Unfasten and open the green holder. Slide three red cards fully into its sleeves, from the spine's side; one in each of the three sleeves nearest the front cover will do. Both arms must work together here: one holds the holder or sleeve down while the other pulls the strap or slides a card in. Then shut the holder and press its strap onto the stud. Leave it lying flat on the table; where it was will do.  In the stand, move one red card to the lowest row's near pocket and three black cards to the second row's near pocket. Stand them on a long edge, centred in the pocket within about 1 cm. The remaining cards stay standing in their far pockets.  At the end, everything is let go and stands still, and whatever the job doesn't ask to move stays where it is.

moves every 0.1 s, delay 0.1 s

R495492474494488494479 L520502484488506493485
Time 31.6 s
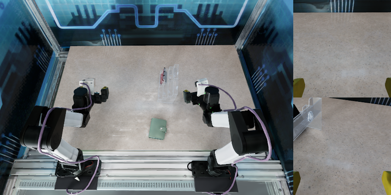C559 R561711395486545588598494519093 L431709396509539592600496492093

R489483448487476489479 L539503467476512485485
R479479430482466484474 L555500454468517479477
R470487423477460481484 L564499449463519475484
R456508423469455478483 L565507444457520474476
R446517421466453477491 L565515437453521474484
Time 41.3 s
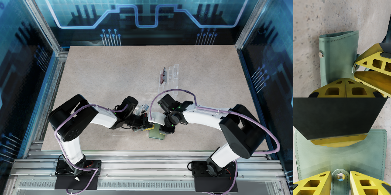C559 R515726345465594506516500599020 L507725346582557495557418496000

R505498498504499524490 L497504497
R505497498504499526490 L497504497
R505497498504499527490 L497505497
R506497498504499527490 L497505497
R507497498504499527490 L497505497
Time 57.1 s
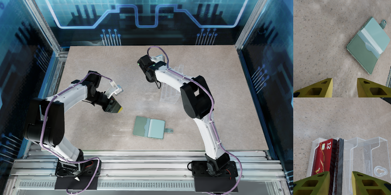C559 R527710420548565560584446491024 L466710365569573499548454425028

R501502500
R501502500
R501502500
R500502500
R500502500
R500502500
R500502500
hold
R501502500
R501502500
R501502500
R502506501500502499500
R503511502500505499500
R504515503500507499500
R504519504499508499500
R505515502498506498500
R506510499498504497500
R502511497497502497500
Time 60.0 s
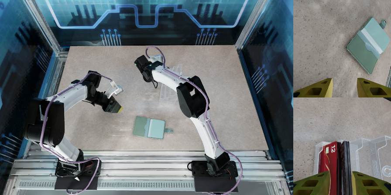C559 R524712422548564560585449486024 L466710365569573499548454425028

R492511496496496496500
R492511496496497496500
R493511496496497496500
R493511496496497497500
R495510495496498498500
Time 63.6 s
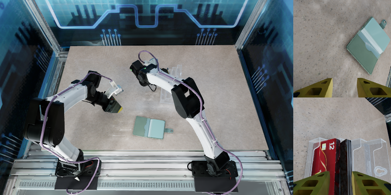C559 R523713420558555560572431494024 L466710365569573499548454425028

R500506502500503502500
R497506503500503502500
R497506502501503503500
R495506502501502503500
R494505502501502503500
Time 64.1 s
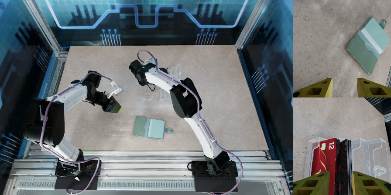C559 R523713421560555559571430493024 L466710365569573499548454425028

R493505502501502503500
R492505501501502503500
R492505501500502503500
R492505501500501504500
R495505500500501504500
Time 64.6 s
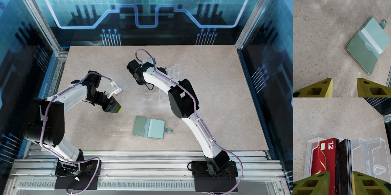C559 R520713422560554559570429492024 L466710365569573499548454425028

R498505499500502504500
R498505499500502504500
R498505499500502504500
R498505499500501504500
R498505499500501503500
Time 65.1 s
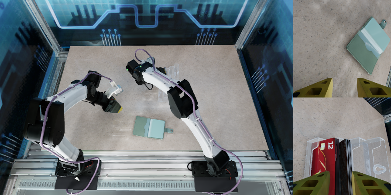C559 R520713422560554559571430492024 L466710365569573499548454425028

R498505499
R498505499
R498500499
R498495499
R498490499
R499486499
R503487500501499501500
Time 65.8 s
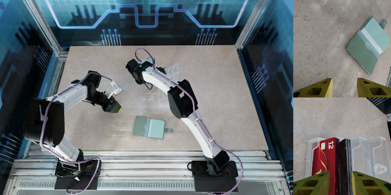C559 R519713422559556558573432493024 L466710365569573499548454425028

R508487500
R512488500502498500500
R512487501
R510490502
R509492504
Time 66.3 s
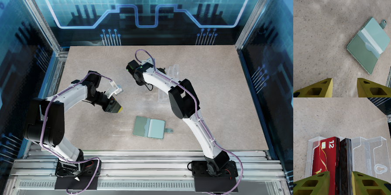C559 R519713420558556559573431495024 L466710365569573499548454425028

R509493503
R509493503
R509493503
R509493503
R509493503
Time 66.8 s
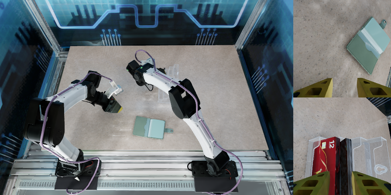C559 R519713420557556560573431495024 L466710365569573499548454425028

R508493503
R508493503
R508493503
R509493503
R509488503
R509482503
R509477503
R509472503
R509472503
R509473504
R510473505503501500500
R510473505504501500500
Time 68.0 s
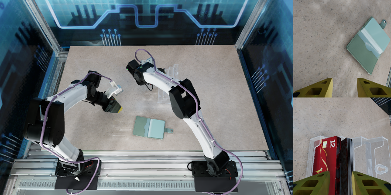C559 R519713420556559559574433497024 L466710365569573499548454425028

R510473505504501500500
R510473505504502500500
R509473505504501500500
R509474505504501500500
R507475505505501500500
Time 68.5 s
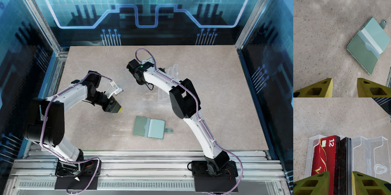C559 R519712420556559558574433498024 L466710365569573499548454425028

R504480504505501500500
R502489502504501499500
R501497501502501498500
R501500501502501498500
hold
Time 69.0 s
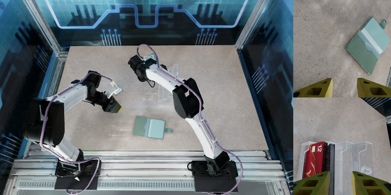C559 R521707421556558559575434495024 L466710365569573499548454425029

hold
R498502501
R498502501
R498503501
R499505500
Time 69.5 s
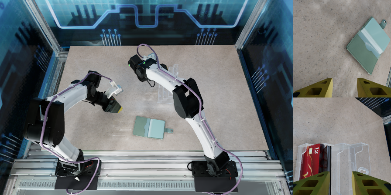C559 R521705421557557560574433494024 L466710365569573499548454425029

R500506500
R500506500
R500506500
R499506500
R500506500
R500505500
R499509498499499499506
R499512496499499498506
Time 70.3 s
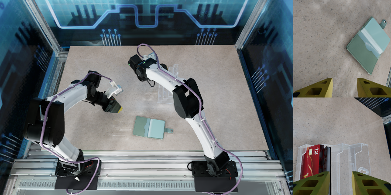C559 R521705421556557560574433493025 L466710365569573499548454425029

R499513496
R500515496
R498514497
R498514497
R497515497
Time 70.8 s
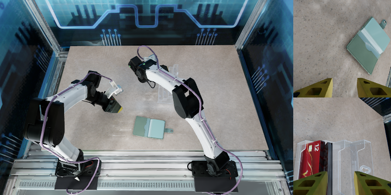C559 R522707420557557559573432494029 L466710365569573499548454425029

R497516498
R497514498
R497511498
R497510498
R497508498
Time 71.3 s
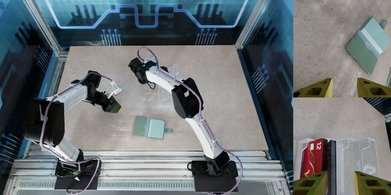C559 R522710420557557559573432494029 L466710365569573499548454425029

R497508498
R497508498
R497507498
R498505499
R499502500
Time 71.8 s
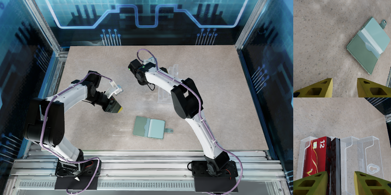C559 R521711420557556560573432494029 L466710365569573499548454425029

hold
hold
hold
R504500500
R507499500
R507499500
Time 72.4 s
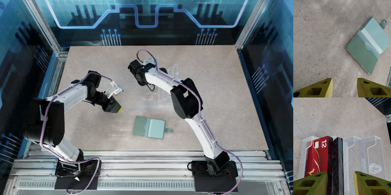C559 R521713419557556560573432494029 L466710365569573499548454425029

R508494501
R508489502
R509487502
R511483502500499503500
R513483502500499503500
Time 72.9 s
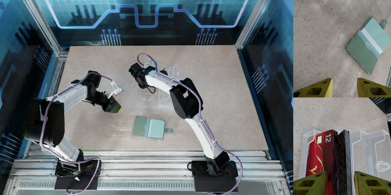C559 R522716419558555560572431494029 L466710365569573499548454425029

R513483502499499503500
R511483503499500503500
R507483503499500503500
R506483502499499503500
R505483502499499503500
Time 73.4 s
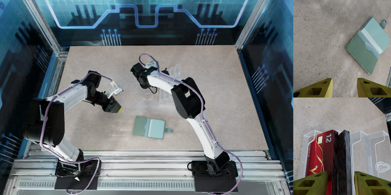C559 R524716419558554560572430494029 L466710365569573499548454425029

R505483501499499503500
R505484501499500503500
R503485501
R500490500
R498496499
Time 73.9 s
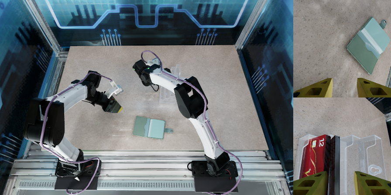C559 R526712420557556560573432494029 L466710365569573499548454425029

R497500498
R498500498
R498499499
R498499500
R498499501
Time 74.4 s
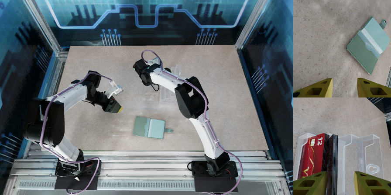C559 R527712419557557559573432495029 L466710365569573499548454425029

R499498502
R499499502
hold
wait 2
R498494501501501501500
R497488502501502502500
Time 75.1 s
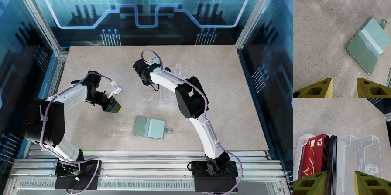C559 R526711419557557560573432495029 L466710365569573499548454425029

R500486501501503507513
R503491498500503510513
R510499495499502516526
R514498495501501522519
R518498497503502527529
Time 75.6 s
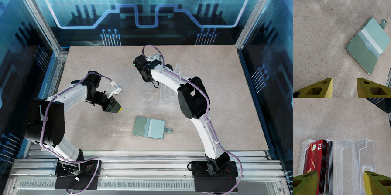C559 R526707419552562559580440494055 L466710365569573499548454425029

R513498503505501531519
R505501506506500531523
R501506506506499530514
R497511506506499524508
R496514506505499519500
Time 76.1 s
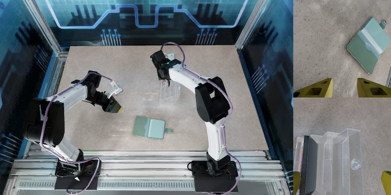C559 R535706417533574559594466490092 L466710365569573499548454425029

R493510507505499514500
R493505506504499510500
R495503505504499507500
R497502504504500505500
R498501503503500505500
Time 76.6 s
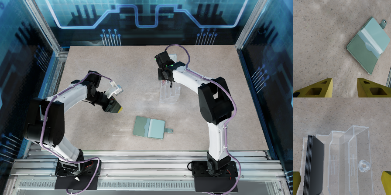C559 R534708418524576560597477491092 L466710365569573499548454425029

R498500503503500504500
R499499503503501504500
R499499503502501503500
R499499502
hold
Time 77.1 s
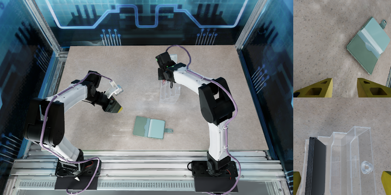C559 R533709418521576562598481490092 L466710365569573499548454425029

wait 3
R501503500
R500506500
R501507500
R501510499
R501513499
R500512500
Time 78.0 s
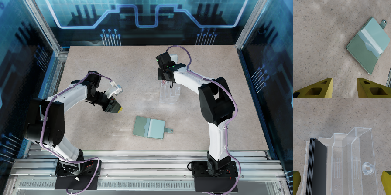C559 R533709418521575562598482490092 L466710365569573499548454425029

R500510500
R500509500
R500509499499500499488
R501509499499500498488
R501509499499500498493
